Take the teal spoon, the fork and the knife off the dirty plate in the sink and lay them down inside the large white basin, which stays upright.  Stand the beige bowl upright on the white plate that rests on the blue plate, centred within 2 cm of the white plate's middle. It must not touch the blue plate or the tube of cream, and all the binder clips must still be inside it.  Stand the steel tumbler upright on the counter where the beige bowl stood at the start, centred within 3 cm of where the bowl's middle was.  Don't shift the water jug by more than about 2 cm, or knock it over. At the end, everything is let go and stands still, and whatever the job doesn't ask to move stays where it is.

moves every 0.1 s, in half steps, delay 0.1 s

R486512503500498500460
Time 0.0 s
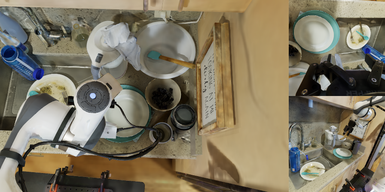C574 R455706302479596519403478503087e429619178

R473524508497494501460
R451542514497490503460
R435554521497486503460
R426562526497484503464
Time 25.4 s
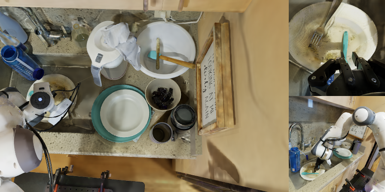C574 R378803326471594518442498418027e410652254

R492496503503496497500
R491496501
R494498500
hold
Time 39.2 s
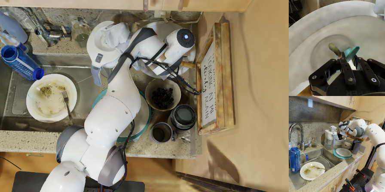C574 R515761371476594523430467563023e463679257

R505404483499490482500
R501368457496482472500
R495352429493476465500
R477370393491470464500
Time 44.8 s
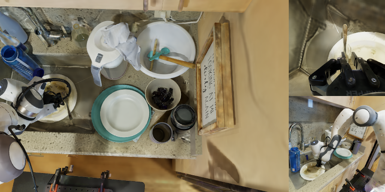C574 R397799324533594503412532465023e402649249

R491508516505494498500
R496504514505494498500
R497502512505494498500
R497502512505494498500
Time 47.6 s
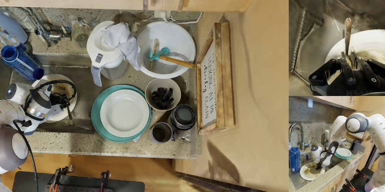C574 R401812326535594506414535463023e398659255

R503504503
R504504502
R504504502
R504504500
R504504500
R503504499
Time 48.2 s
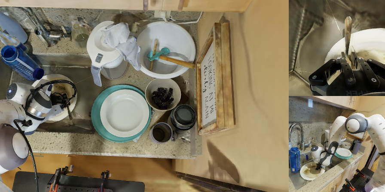C574 R401812327535594507414535463023e399659255

R503504499
R502504496
R500504496
R500504496
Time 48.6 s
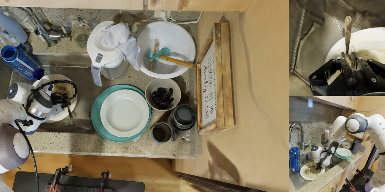C574 R401813327534594507413534463023e399659256

R500504496
R500502496500502500477
R501500498500502500477
R501500498500502500480
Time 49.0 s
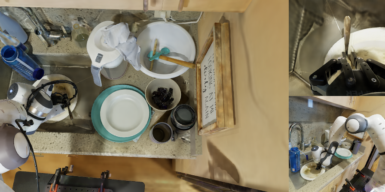C574 R401813327534594506413534464012e399659256

R498498499500500500488
R498496499500500500488
R498496499500500500488
R498450499
R498402499
R499402497
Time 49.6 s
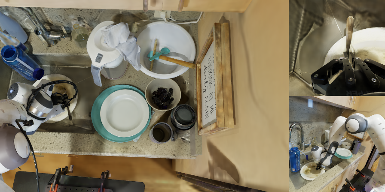C574 R401812327534594507413534464011e399659255

R499416491
R501444483
R500466480
R500478480
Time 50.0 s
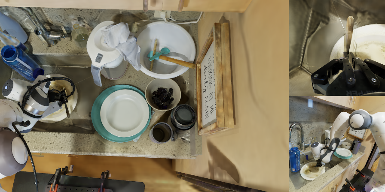C574 R401804329535594508413535466011e401653252

R500478485
R498478488
R499482493
R498488495
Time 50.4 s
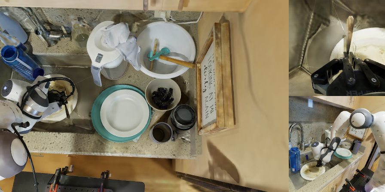C574 R402802327535594507413535464011e401652251

R499496497
hold
R499504502
R499506502
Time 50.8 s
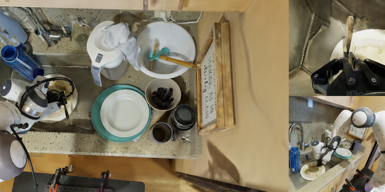C574 R401800326534594506413534464011e402650250

R498504504
R498504504
R498504504
R498504504
R500504504
R500504504
R521478491498504506490
R542450478498506510490
R569416459496510516490
R587386441496510520490
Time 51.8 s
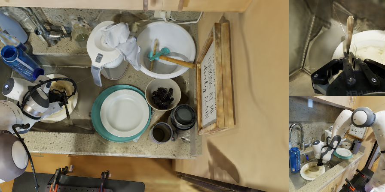C574 R404799326532595504412532465011e404648249

R597370428497512523490
R599364418500512522490
R566398430500508515490
R564402429501508513490
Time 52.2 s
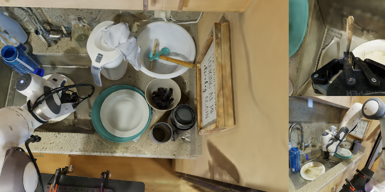C574 R419783320523597500407522471011e416636239

R568404426501510513490
R585396425501512513490
R604386426501514513490
R615382431504516512490
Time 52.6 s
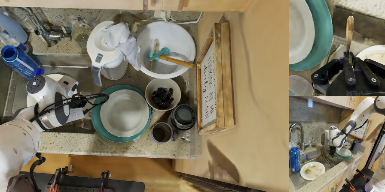C574 R433769311515599498404515478011e423626224

R620384435504516510490
R619394448506516507490
R617404458508516506490
R604420474509516504490
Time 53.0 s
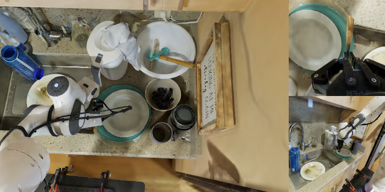C574 R452754304511599499401511487011e427621210

R593434485507514503490
R583444493506512500490
R581450508506512500490
R585452520507512499490
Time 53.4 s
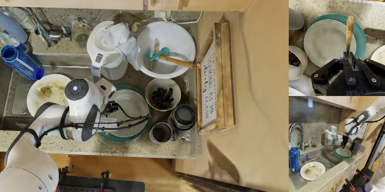C574 R464747302510599501401510493011e429620204

R587452525507512499490
R590456533507512499490
R591460542507512499490
R590466548507512499490
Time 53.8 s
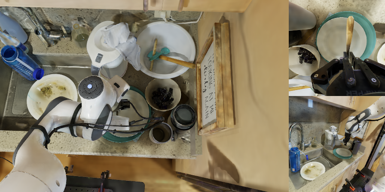C574 R478739306511599506401511501011e431620204

R590472559508512497490
R588476565508510497490
R586478570506510496490
R582480578505508498490
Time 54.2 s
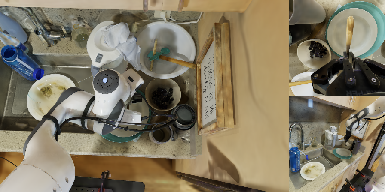C574 R487735312511599509401511506011e432621208

R580482583507508499490
R579482585507506499490
R576486588507506499490
R573486591507504499490
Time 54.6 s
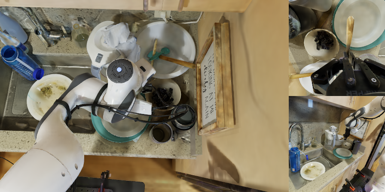C574 R498731324512598514401510510011e435624218

R569488594507504499490
R565490599507504499490
R564492602507502499490
R561494603506502500490
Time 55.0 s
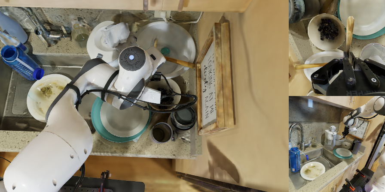C574 R505729336511598519401509513011e438629227

R558500604508500501490
R557504606509500504490
R555506607509500504490
R555512607509498504490
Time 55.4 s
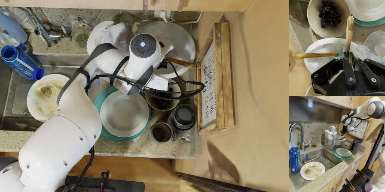C574 R511729349509597524401506513011e442636236

R552518608510498506490
R552522608510498506490
R550538603511496509490
R549550601512494512490
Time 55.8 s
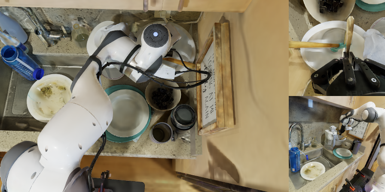C574 R515731362504596529401501512011e449646244

R548560594512494514490
R542574580512494514490
R539584568509494515490
R531586556507494514490
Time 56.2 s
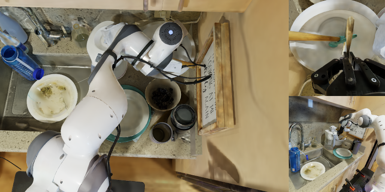C574 R518739371496594533401493509011e455657250

R526564546507496509490
R522556535506496507490
R517546527
R513542521503498503490
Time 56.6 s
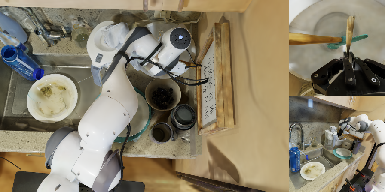C574 R520749376489593536401486506011e461669254

R510540517
R510536513
R511532511499498502490
R511528509
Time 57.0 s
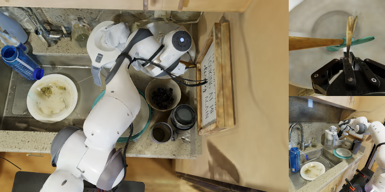C574 R520754377487592536401484505011e462674255

R513526510
R513526510
R511526509502500501490
R510520506
